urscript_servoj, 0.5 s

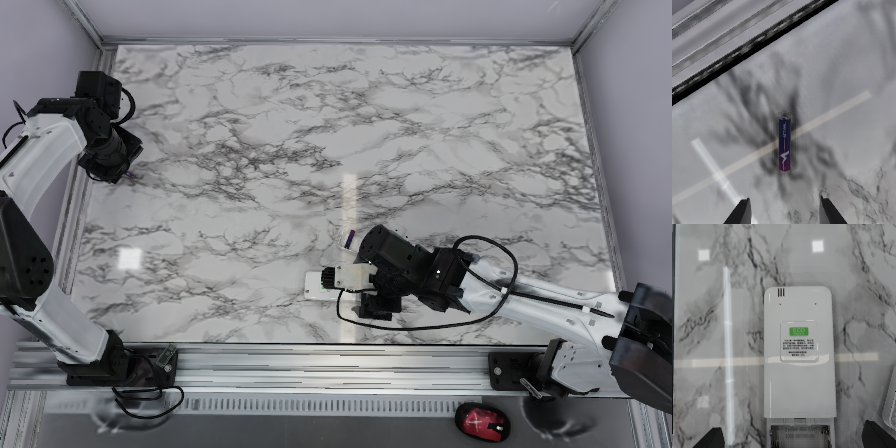R joints 62 95 55 -23 -14 -24, 148 -47 60, 1 51 -86, 100 -3 0, 79. L joints 0 112 84 -55 -14 -60, 393 438 65, 13 24 -96, 87 -49 -1, 38. Camera 20 -7 863, 30 0 -95, 1 -100 0
servoj([1.0742, 1.6567, 0.9659, -0.4011, -0.2447, -0.4145]) # right
rq_move(42) # right
servoj([0.0059, 1.9505, 1.4615, -0.9577, -0.2399, -1.0479]) # left
rq_move(154) # left

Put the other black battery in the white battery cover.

servoj([1.0783, 1.6567, 0.9619, -0.3940, -0.2411, -0.4089]) # right
rq_move(39) # right
servoj([0.0385, 2.0026, 1.4171, -0.8362, -0.2229, -0.9888]) # left
rq_move(168) # left
